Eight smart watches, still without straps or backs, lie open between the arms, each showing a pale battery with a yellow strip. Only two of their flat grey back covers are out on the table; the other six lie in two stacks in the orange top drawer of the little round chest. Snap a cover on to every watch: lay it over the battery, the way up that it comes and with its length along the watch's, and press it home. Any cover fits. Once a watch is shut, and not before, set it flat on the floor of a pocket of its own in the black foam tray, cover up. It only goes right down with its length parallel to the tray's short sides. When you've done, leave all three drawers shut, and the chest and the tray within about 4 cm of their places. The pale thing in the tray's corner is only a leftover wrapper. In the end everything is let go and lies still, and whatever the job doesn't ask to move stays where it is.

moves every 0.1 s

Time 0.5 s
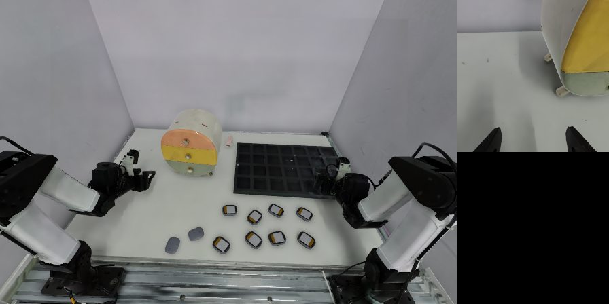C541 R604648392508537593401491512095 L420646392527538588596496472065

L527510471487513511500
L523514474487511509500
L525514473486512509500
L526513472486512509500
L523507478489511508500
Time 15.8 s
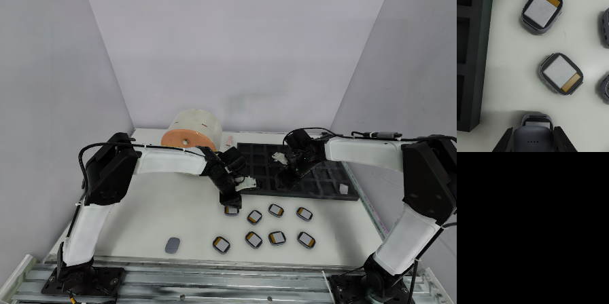C541 R554648380479595521427499432067 L513656363543590504503503400040

L494537492495503505500
L488541490494502507500
L484544488494502509500
L482543487493502510500
L482542487493502510500
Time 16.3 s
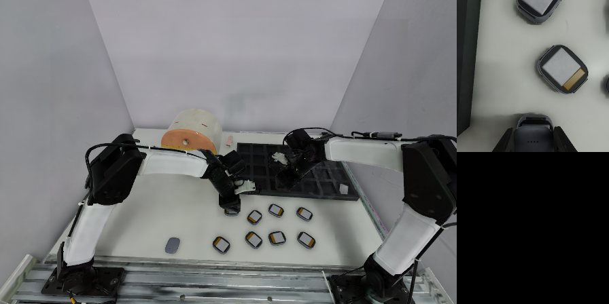C541 R554648380479595521427499432067 L512660362541591502503501400040

L481540488494502510500
L480539487494502510500
L479540486493502511500
L479540486493501511500
L478540486493501511500
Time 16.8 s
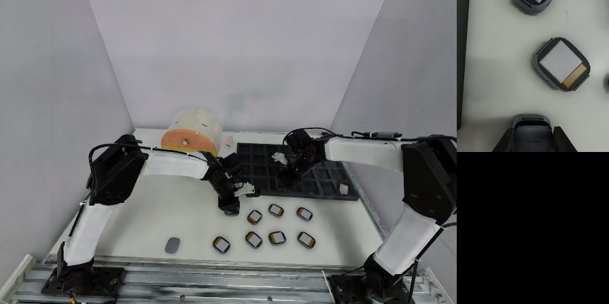C541 R554648380479595521427499432067 L511662362539592501502500400040

L476541486493501512500
L477539486493501512500
L478539486493501511500
L478539486493501511500
L478539486493501511500
L478539486494501511500
L478539486493501511500
L478536487494501511500
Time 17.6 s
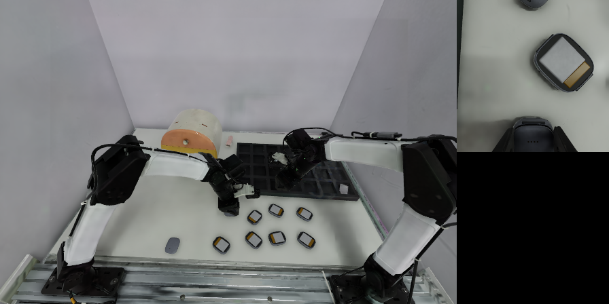C541 R554648380479595521427499432067 L511663361539592501502500400040

L479533488494501511500
L479533487494501511500
L487521492496501507500
L495508497499500503500
L500499500500500500500
L500499500500500500525
L499500500500500501525
L499494499500500501518
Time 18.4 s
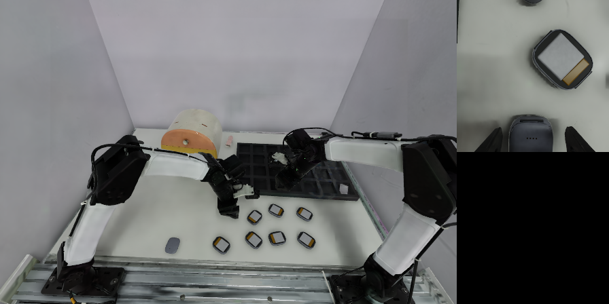C541 R554648380479595521427499432067 L510664361537593500502499400063

L501487501
L502474502
L504460504
L498457500503492497500
L489458495504485497500
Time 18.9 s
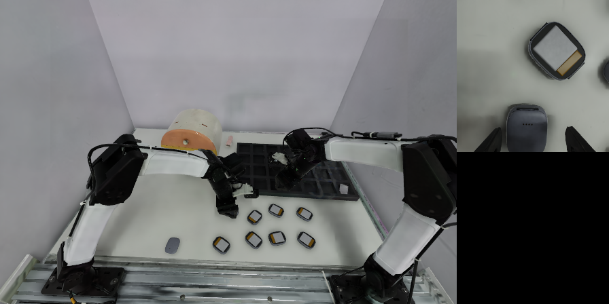C541 R554648380479595521427499432067 L508662360534594498503497400064

L478467489503477497500
L472477486503473498500
R488498495499494499500 L475485487503470497500
R476495491499489498500 L477490490504469496500
R464498486498484497500 L479489492504468495500
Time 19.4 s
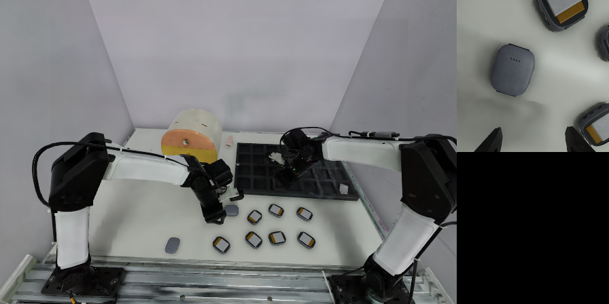C541 R551647380478595521429499429067 L494658352527596507529498404064

R461503482497481496500 L479487494505468495500
R463509480496481495500 L480485495505467495500
R466510479495481495500 L479486494505467495500
R465508480496480495500 L477489492505467495500
R464506481496480495500 L475491491504467495500
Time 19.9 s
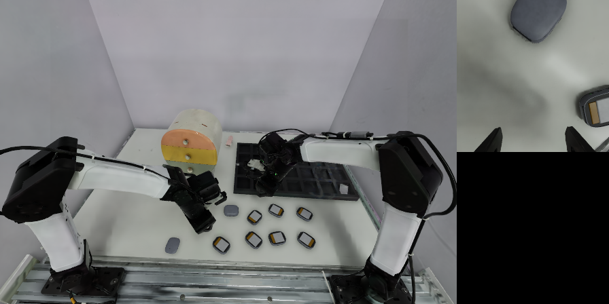C541 R534649374477596514449500414067 L481658344520597516559501420064

R464507480497480495500 L475492492504467495500
R464509479496480494500 L475493492504467495500
R466510478496479494500 L474492492504467496500
R466509479497479494500 L472492490503467497500
R467508479497479494500 L470491489503467497500
